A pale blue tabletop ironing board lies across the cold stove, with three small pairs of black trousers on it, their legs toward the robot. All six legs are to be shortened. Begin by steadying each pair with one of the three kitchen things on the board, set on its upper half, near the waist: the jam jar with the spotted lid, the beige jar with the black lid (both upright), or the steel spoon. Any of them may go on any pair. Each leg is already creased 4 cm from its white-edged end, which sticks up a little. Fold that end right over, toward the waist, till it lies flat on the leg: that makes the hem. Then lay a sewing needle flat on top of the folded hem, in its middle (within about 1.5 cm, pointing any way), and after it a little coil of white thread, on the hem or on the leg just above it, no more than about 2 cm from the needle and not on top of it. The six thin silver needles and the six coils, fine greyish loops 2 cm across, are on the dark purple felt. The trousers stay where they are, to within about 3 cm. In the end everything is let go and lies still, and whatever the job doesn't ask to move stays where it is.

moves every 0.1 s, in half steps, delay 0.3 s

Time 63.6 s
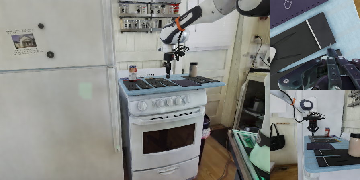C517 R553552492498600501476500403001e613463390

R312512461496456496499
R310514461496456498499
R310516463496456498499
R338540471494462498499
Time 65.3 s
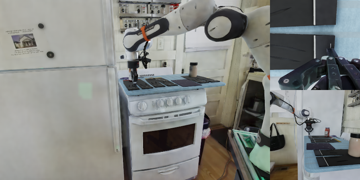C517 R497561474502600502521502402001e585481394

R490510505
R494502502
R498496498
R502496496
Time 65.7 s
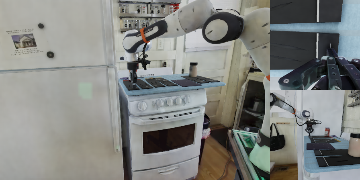C517 R495564476500600500523500403001e584482395

R504496496
R506498496
R506498496
R506498496
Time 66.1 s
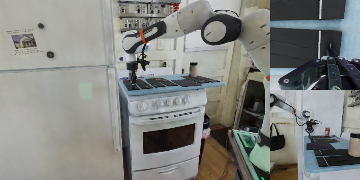C517 R494564476500600500523500403001e583483396

R506498496
R506498496
R506498496
R506498496498502500514
R506498496498502500510
R506496496498502500508
R504496496
R502482496
R502470496
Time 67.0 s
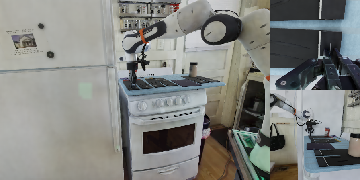C517 R494564476500600500523500403012e583483396

R506442498
R512416501
R545420509
R579434515
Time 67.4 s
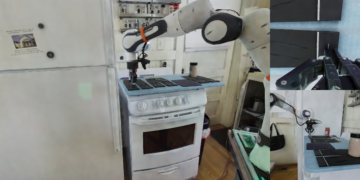C517 R495561475500600499523499403011e584482396

R629462523
R667486523
R687498521504500496505
R693502515504500500505
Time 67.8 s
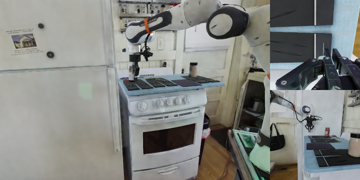C517 R500550476499600498522499402011e589477395

R694502509504498500505
R692502507
R692500509506498502500
R688500511506498504500
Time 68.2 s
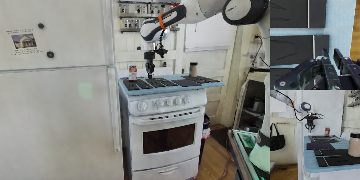C517 R530549481502600498519497402016e605466391

R686500513506498504500
R685498515506498504500
R671502516506498502505
R659504517508496503505
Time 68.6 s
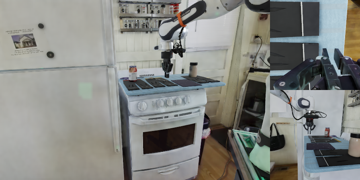C517 R559548483502600497518497402017e622460386

R615528516508496503500
R579548513508496503500
R539556513508496501500
R517556513508496499500
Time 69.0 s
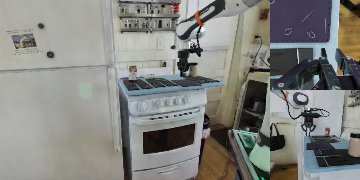C517 R584549485500600497517497402022e634457382

R505536516508496497500
R503518520508496497500
R502504524508496497500
R502500526508496497500
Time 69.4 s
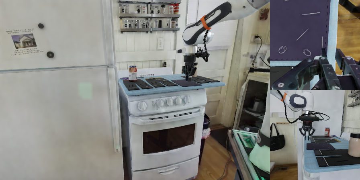C517 R589557483499600497517497402022e637457380

R502498526508496497500
R502498526508496497500
R502500522506498496500
R501500516
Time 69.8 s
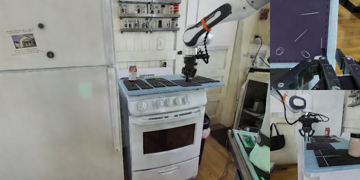C517 R589558484499600498518498402022e637457380

R501502512
R499500508
R500498506
R500496504
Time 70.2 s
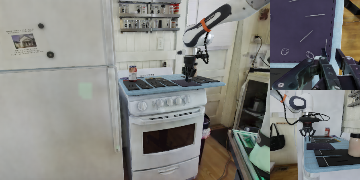C517 R589558486500600500519500402022e637457380

hold
hold
hold
hold
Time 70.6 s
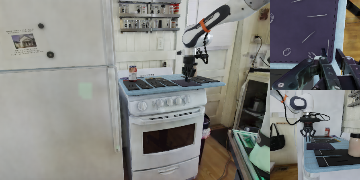C517 R589558487500600501519501402022e636457381

R500500496
R500500496
R500500496
R500500496
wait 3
R500508498
R502516498
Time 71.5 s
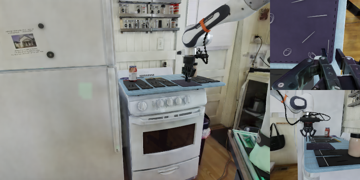C517 R589558487500600501519500402022e636457381

R502526498
R502534498
R500540500
R498540502
R496538502
R494536502
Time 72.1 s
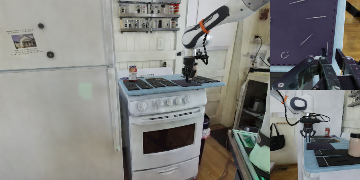C517 R590560486502600499519499402022e635457382

R494532502502500506500
R492528501502500506500
R492522501501500508500
R492522501502500506500
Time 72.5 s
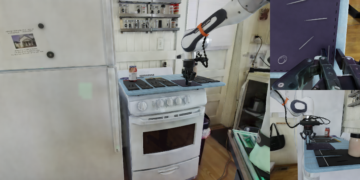C517 R590565486503600499519499402022e634457383

R492520501502500506478
R492518501502500506478
R492518499502500506481
R494516494500500506490
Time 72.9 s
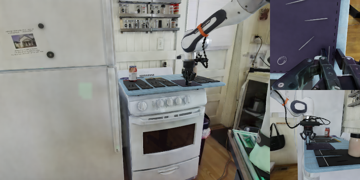C517 R590565486503600499519499402021e633457383

R494504494
R495492492
R495464492
R495434492
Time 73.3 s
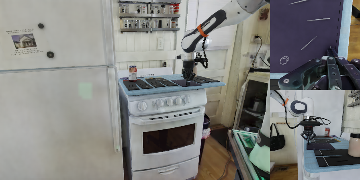C517 R590565487502600500519500402001e634457383

R495426492
R495428492
R497452492
R499474490
R499490492
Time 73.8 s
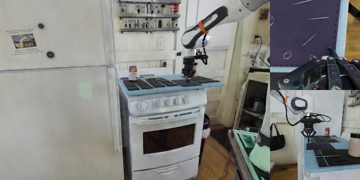C517 R590557487501600500519500402001e635457382

R499496492
R499496492
R499496492
R498496494
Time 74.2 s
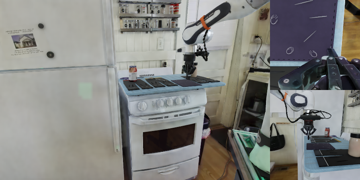C517 R589554487500600500519500402001e637457381

R498496494
R500498494
R502500496
R504502496
R504504498
R502504498
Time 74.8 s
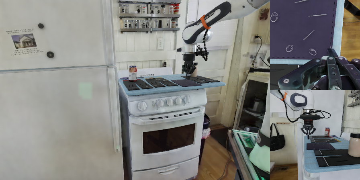C517 R589553487500600500519500402001e637457380

hold
hold
hold
hold
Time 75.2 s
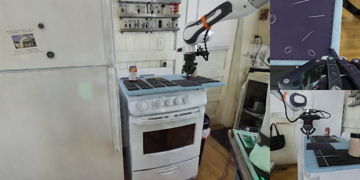C517 R589554486500600500519500402001e638457380

R500500504
R488500503
R474498502
R436498500
R404498499500498500500
R362496499
R331498502500498500500
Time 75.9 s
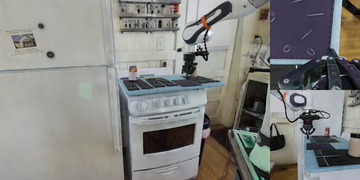C517 R588554485500600500519500402001e637457380

R313502505
R307504507498498498500
R307506509
R309506509494498496500
